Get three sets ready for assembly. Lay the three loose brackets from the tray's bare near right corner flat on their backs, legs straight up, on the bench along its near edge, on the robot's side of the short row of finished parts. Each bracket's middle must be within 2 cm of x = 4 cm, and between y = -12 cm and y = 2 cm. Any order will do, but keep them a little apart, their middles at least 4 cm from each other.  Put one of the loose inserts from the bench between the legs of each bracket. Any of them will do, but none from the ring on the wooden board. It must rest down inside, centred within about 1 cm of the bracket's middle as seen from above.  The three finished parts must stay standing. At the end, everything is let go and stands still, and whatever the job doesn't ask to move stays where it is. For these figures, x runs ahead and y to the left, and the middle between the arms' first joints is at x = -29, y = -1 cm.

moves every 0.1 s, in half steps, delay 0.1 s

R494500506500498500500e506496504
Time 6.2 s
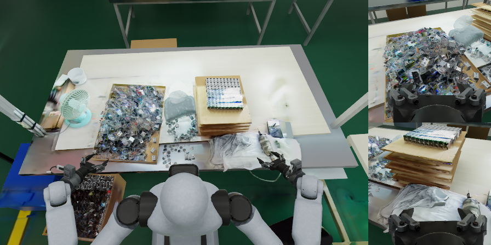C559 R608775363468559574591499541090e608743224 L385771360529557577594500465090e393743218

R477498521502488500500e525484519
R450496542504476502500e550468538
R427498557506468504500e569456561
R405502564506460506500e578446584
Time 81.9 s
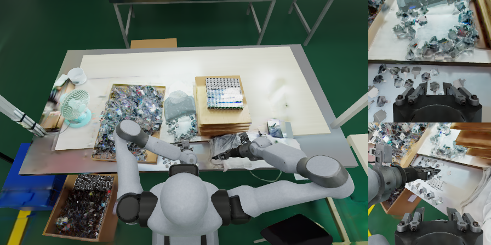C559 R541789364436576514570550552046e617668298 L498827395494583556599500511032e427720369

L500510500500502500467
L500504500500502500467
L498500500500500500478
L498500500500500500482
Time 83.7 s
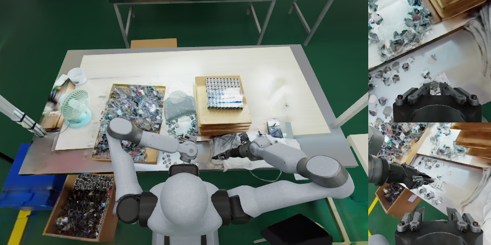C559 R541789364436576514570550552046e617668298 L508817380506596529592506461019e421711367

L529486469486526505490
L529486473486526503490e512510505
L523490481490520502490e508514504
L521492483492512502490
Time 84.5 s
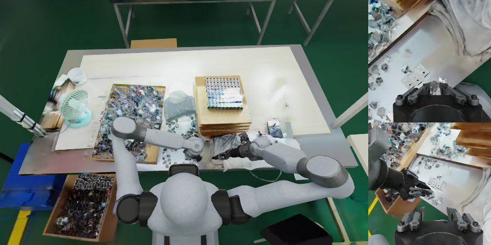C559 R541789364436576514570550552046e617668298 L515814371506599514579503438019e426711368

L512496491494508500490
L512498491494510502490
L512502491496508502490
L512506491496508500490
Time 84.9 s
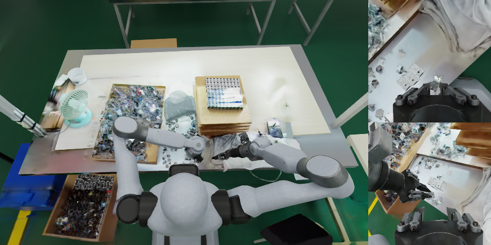C559 R541789364436576514570550552046e617668298 L517814369506599510575502434019e427711368

L508508494494508500490
L504510500496506502490
L504508502
L502510500
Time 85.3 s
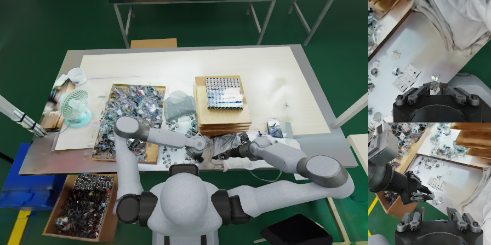C559 R541789364436576514570550552046e617668298 L518816368506600507572501430019e428712369

L502510500
L500510500
L502506500
hold
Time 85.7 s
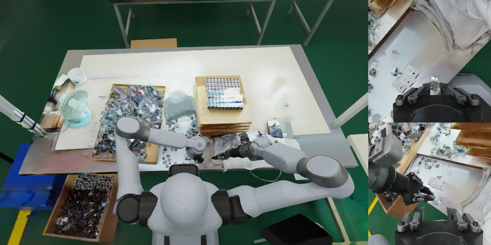C559 R541789364436576514570550552046e617668298 L518817368506600507572501430019e429713369

hold
hold
L504510500500504500490
L506518502500506500490
L506522502500506500490
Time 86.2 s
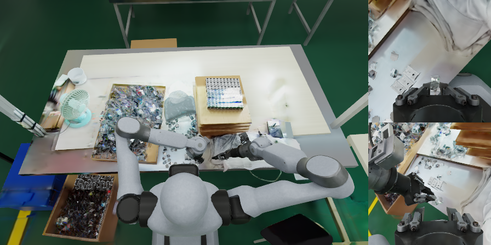C559 R541789364436576514570550552046e617668298 L518819368506600507570501429019e429714369

L506520504
L502522502e512500503
L502522502e514498503
L500520504
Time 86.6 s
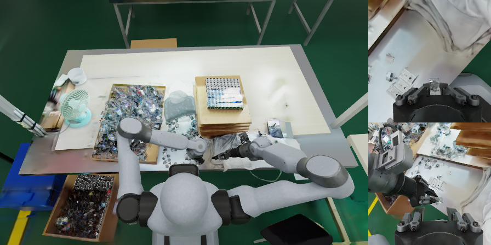C559 R541789364436576514570550552046e617668298 L519824369506600507569500428019e431716370

L500520502
L500518498
L500514498
L500508500500502500514
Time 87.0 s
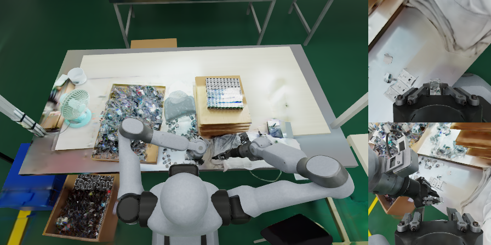C559 R541789364436576514570550552046e617668298 L519827369506600507569501428019e432717370

L500504500500502500510
L500500500500500500508e506492500
Le506492500
hold
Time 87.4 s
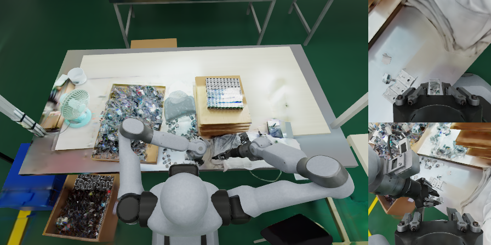C559 R541789364436576514570550552046e617668298 L519827369506600507569501427028e432717370

hold
hold
L500486500
L500472500
L498452502500500494500
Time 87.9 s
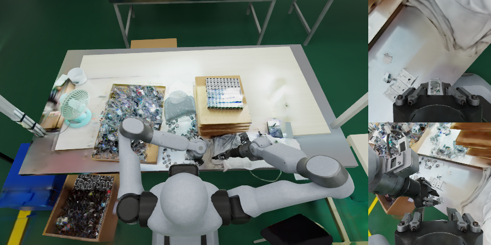C559 R541789364436576514570550552046e617668298 L519825369506600506569501427028e430715369

L494438504501500488500
L484430505501500480540
L476428503501502474540e400450461
L474444503501500476531e416446460
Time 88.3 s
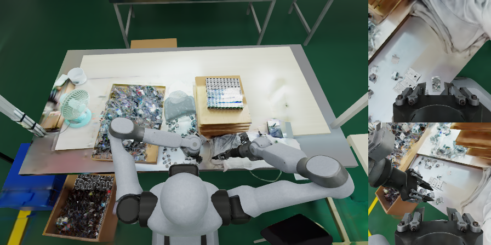C559 R541789364436576514570550552046e617668298 L517812369519598506568491427057e419710366

L474458503503500484512
L484482497500500492500
L494494498
Le504488498
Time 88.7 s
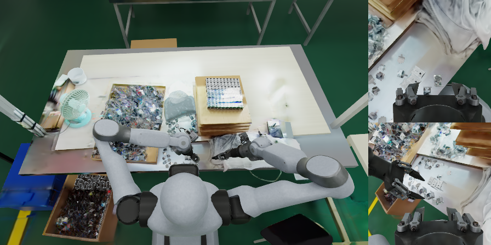C559 R541789364436576514570550552046e617668298 L513807370526596507568487428068e409704361

Le504488500
hold
hold
hold
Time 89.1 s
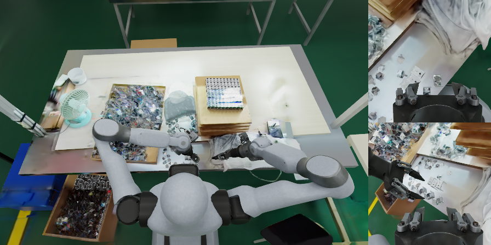C559 R541789364436576514570550552046e617668298 L513807370527596507568487428068e409703361

hold
hold
hold
hold
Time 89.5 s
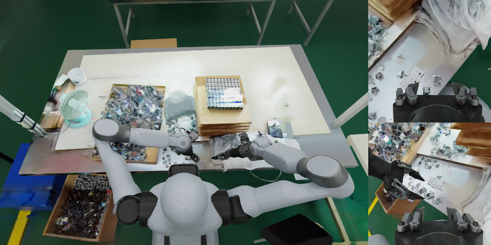C559 R541789364436576514570550552046e617668298 L513807370527596507568487427068e409703361

hold
hold
hold
hold
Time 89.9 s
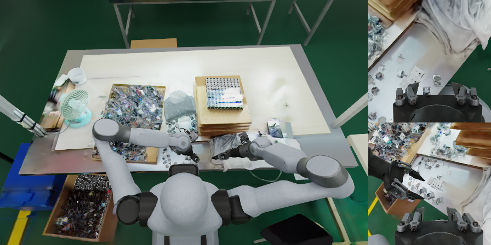C559 R541789364436576514570550552046e617668298 L513807370527596507568487427068e409703361

hold
hold
hold
hold
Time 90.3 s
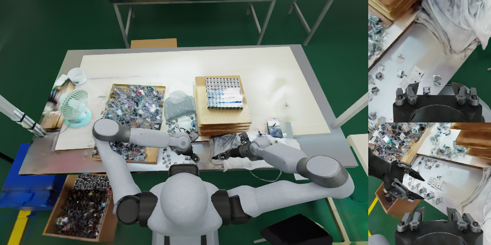C559 R541789364436576514570550552046e617668298 L513807370527596507568487427068e409703361

done
